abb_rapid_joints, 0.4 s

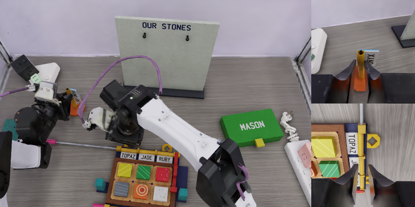R joints 45 145 138 -70 -8 -37, 356 67 71, 5 27 -96, 99 -12 2, 17. L joints 3 118 45 69 18 1, 509 282 101, 97 -25 -6, -25 -97 1, 12. Camera -11 2 861, 54 -1 -84, -1 -100 1
T_ROB_R: MoveAbsJ [45.5,144.7,138.5,-70.3,-8.1,-36.6], vmax, fine, tool0;
T_ROB_R: g_MoveTo 17.2;
T_ROB_L: MoveAbsJ [3.1,117.9,45.1,69.5,17.7,0.9], vmax, fine, tool0;
T_ROB_L: g_MoveTo 11.8;

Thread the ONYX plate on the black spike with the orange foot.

T_ROB_R: MoveAbsJ [45.4,137.0,123.5,-62.4,-6.6,-28.7], vmax, fine, tool0;
T_ROB_R: g_MoveTo 20.2;
T_ROB_L: g_MoveTo 35.9;
